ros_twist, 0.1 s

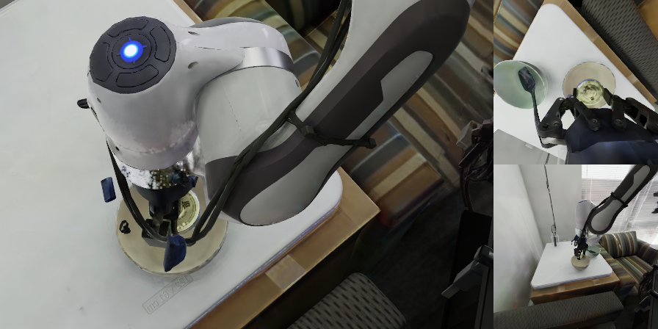R 596 177 107, 0 0 -100, -14 99 0, 65. Camera 426 421 872, 12 -39 -91, -95 -30 0

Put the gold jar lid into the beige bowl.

twist: {linear: {x: 0.010, y: 0.006, z: -0.005}, angular: {x: 0.00, y: 0.00, z: 0.00}}
gripper: {position: 0.024}
